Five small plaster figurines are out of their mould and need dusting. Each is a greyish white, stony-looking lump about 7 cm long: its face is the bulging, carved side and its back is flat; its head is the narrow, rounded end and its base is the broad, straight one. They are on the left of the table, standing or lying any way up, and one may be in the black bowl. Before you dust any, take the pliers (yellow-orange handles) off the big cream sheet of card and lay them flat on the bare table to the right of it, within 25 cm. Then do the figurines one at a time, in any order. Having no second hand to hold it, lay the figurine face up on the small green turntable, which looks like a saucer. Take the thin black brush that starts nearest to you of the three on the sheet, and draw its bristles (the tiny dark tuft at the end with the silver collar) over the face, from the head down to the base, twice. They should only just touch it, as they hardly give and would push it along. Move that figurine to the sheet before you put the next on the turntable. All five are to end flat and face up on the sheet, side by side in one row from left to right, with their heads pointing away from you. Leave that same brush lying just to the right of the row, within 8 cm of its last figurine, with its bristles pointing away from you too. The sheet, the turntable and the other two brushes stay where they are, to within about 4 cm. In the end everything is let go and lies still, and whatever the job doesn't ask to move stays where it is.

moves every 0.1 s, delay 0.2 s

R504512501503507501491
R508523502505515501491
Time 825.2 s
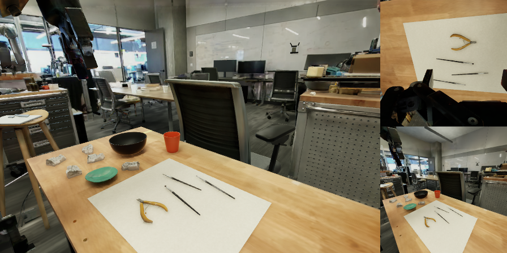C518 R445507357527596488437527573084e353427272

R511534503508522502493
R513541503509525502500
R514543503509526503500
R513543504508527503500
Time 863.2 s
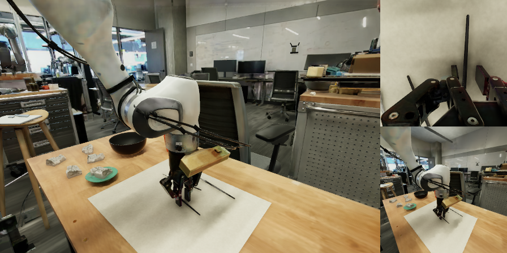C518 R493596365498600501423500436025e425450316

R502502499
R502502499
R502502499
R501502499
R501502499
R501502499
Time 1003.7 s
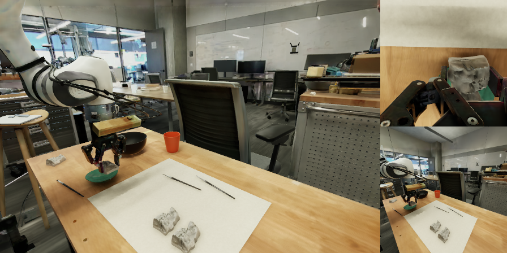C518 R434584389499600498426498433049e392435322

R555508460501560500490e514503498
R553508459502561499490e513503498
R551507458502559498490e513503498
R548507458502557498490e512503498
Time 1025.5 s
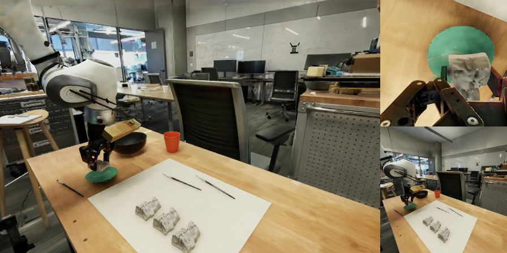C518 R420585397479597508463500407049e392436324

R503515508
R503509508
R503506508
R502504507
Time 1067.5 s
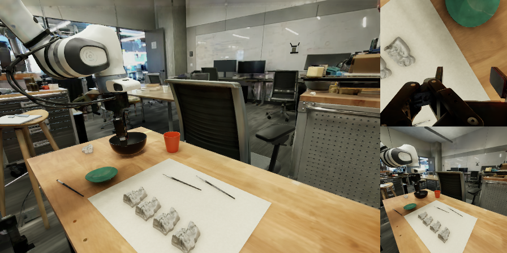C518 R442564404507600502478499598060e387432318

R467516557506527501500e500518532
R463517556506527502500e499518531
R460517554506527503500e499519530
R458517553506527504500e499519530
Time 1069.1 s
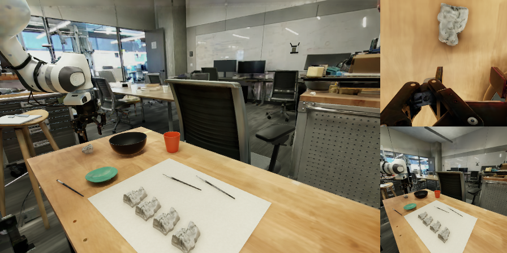C518 R387576452495599514572494570060e383448343

R474509520502514506500e500513512
R479508517502512505500e500512511
R484507515502509504500e501510509
R490506512502507503500e501508507
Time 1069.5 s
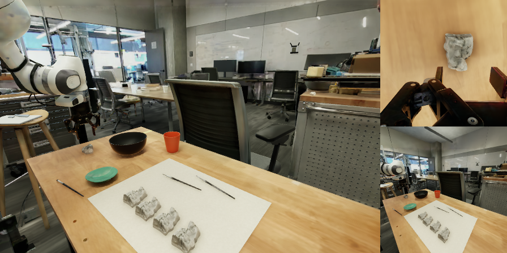C518 R379578456492599515581498559060e382451345

R495505510502505502500e502506505
R498504508502503502500
R499504507502502502500
R499503507502502502500
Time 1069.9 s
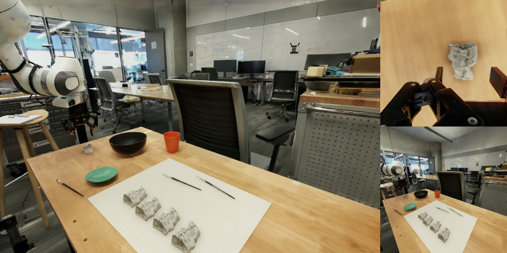C518 R376578457491598515583499556060e382452346

R500503507502502502500
R500503506
R500503504
R500502502
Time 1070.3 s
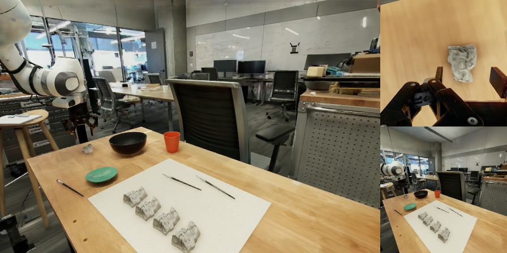C518 R376579459491598517584499554060e382453347

hold
hold
R499498499
R499498499
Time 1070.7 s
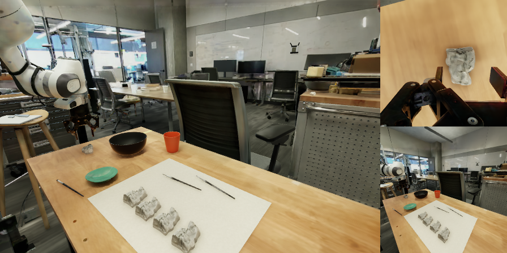C518 R376579459490598517584499554060e383453348

hold
hold
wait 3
R499514501500499500513
R498528504500499500513
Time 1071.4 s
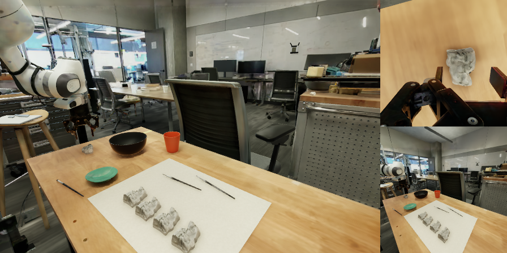C518 R376579459490598517584499554060e383454348

R497536506500499501510
R496540509
R496539511
R496532512
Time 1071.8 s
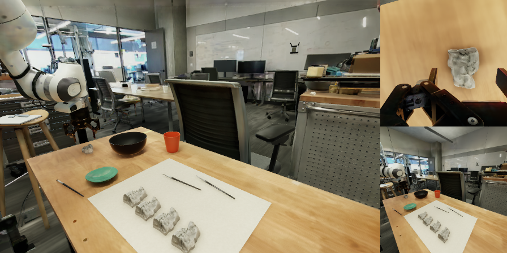C518 R376586459489598517585500553073e383457350

R497525511
R497518510
R498512508
R499509507
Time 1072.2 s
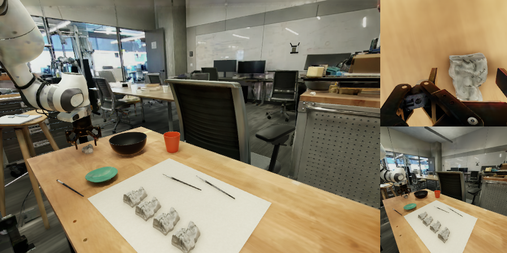C518 R375594461488598517585501553073e384462354

R500507505
R501506504
R501505504
R501505504
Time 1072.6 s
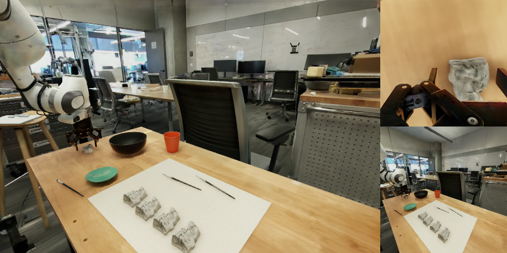C518 R374595461488598517585502553073e384464355

R501505504
R501505503500498498494
R501504502500499498494
R502502501500499498491
R501501500500500499495
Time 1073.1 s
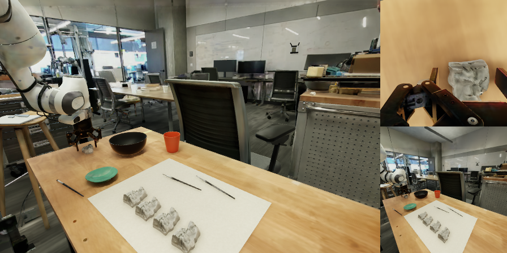C518 R374596462488598517584501554067e384464355

R501499500500500499460
R501499499500500500460
R501499499500500500460
R500499499500501500460
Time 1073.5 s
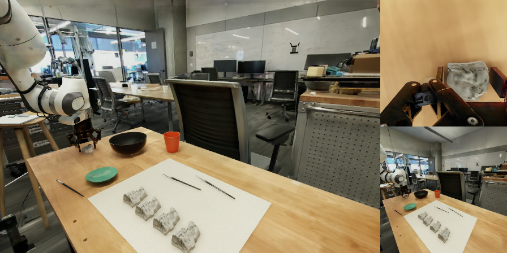C518 R374597463489598517584500554050e383465356

R500499499500501500460
R500499499500501500460
hold
hold
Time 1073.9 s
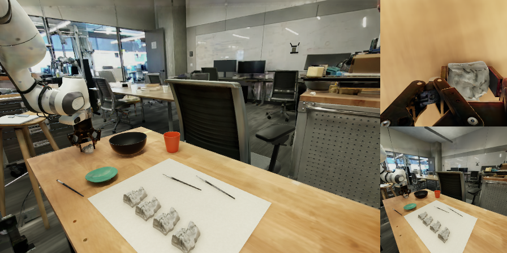C518 R375596463489598517584500554049e383465355

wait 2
R500485498
R500471498
R500458498
R500449495
R499446490497500501490
R498446487496500501490
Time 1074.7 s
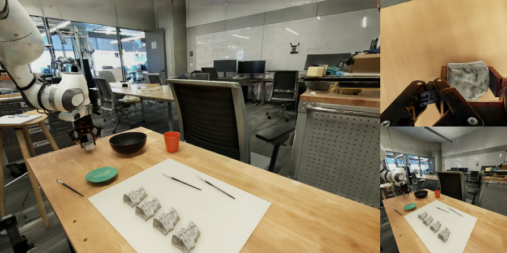C518 R375589466490597520584498554049e382461353

R497461485496500501490
R497477485496500502490
R497491485496500502490
R497498486496500502490
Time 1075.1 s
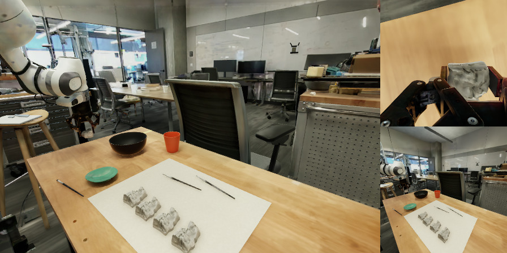C518 R376575466491598520584497554049e382456350

R497500487496500502490
R497498489497500502490
R497496491498500502490
R498495494
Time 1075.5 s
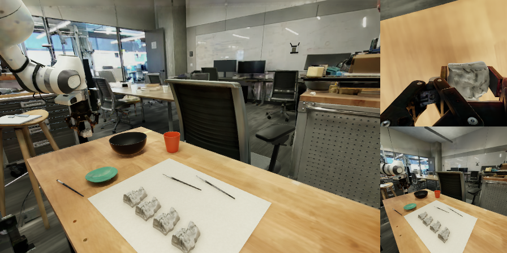C518 R375576464491598518584498554049e382454348

R498496496
R499497498
hold
hold
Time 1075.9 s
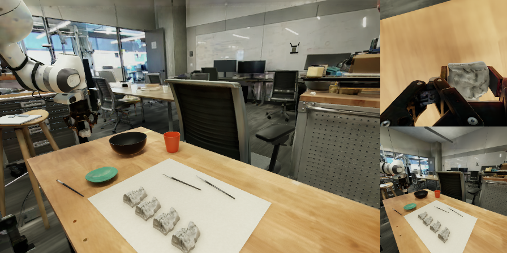C518 R375575462489598517585500553049e382453348

R500502501
R500502501
R500501502
R500501502
R500501502
R501501502
R501501502
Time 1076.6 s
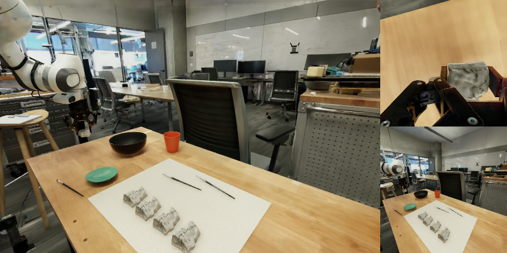C518 R374575462489598517584500554049e382453347

R501501502e500502501
R502501502500498500490e500502501
R503501501500497499490e501501501
R504501500500495498490e501501500
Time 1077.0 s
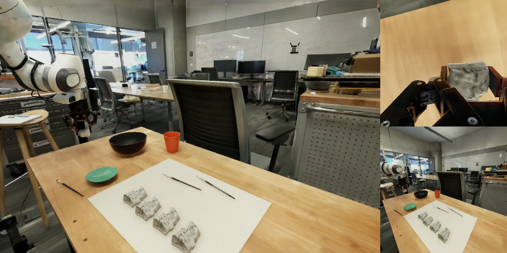C518 R374575462489598517584500554049e382453347

R506501498500492497490e501500500
R507502496500490497490e501499499
R509502494500488496490e501498498
R511502492500486495490e501497497
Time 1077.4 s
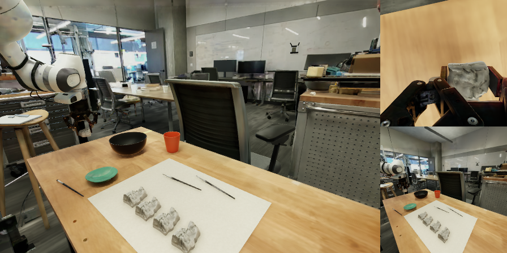C518 R375575462489598517580499560049e383453347

R513502490500483494490e501495496
R514501488500481493490e501494495
R515500486500479492490e501493493
R516499484500478492490e501491492
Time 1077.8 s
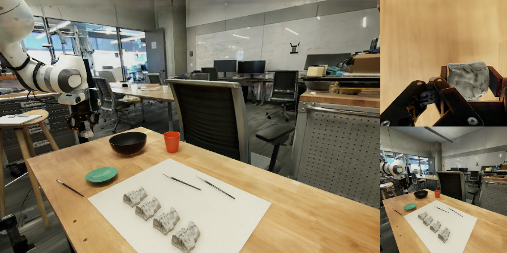C518 R378576461490598516570496572049e383453347

R517498483500476492490e501490491
R518497482500475491490e501489490
R520497481500473491490e501488489
R520497480500472491490e501488489
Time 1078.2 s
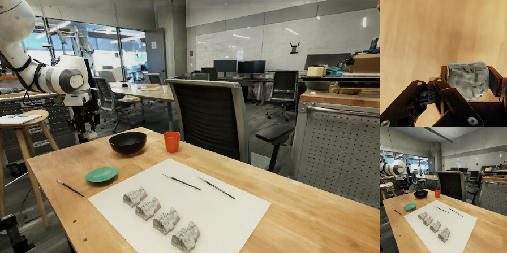C518 R381577458492599514551492586049e384452346

R520497479499470491490e500488488
R520497478499469490490e500488488
R521497477499468490490e500488488
R521497476499467490490e501487487
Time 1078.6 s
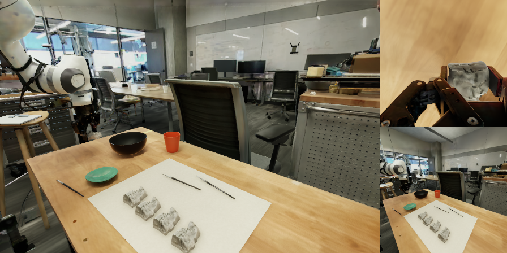C518 R386577453495599512523489597049e385450344

R521496476498466491490e501487487
R522496476498465491490e501487487
R522496476498464491490e500488487
R522496475498463491490e500487486
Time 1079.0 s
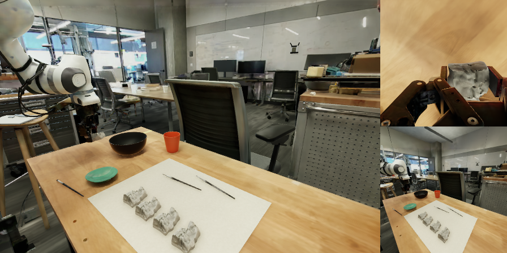C518 R391578448498599510489490599049e385448342

R521496474497463491490e500487486
R521496474497462491490e500487486
R521496473497462491490e500488486
R521496473496462492490e500488485
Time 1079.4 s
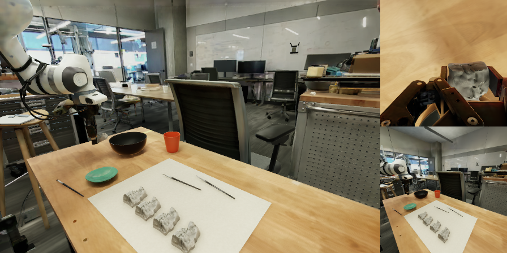C518 R396578442501600507457494590049e386446340

R521496473496461492490e500488485
R520496474496461493490e500488485
R520495473496461493490e500488485
R520495474496461493490e500488485
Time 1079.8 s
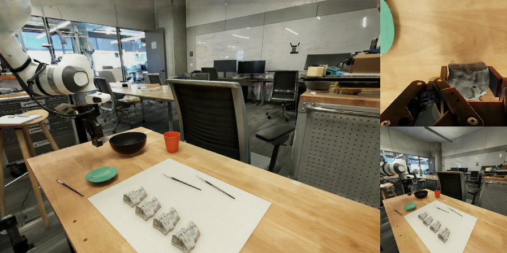C518 R402579434505600504423502563049e386443337

R520495474496462493490e499488485
R519495474495462494490e499489485
R518495475495462494490e499489485
R517494476495463495490e499489485
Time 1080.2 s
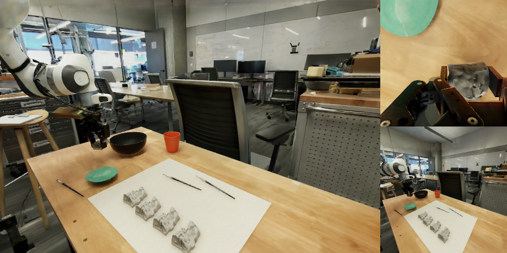C518 R407579427508600501406507534049e387441334

R517494476495463495490e499489485
R517494476495464496490e499489485
R516494476495464496490e499490485
R516494477495465496490e498490485
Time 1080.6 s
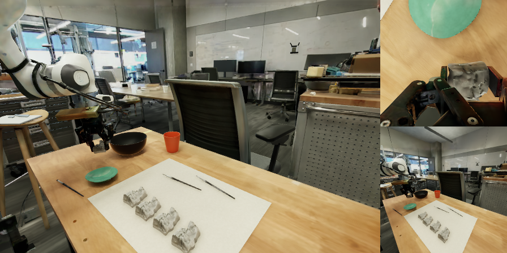C518 R412579419511599498401511492049e387439331

R515494478495466496490e498490486
R514494479495467497490e498491486
R513494480496469497490e498491486
R513494481496470497490e498491486
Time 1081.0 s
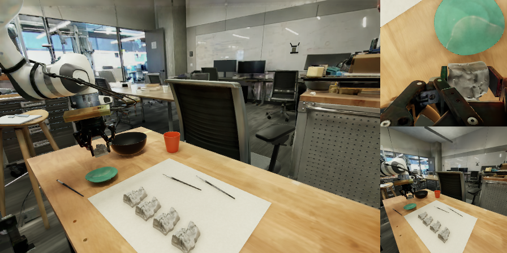C518 R416579412513599495409510459049e387438329

R512494482496471497490e498492486
R511493484496472498490e498492487
R511493485497474498490e498492487
R511493486497475498490e498493488
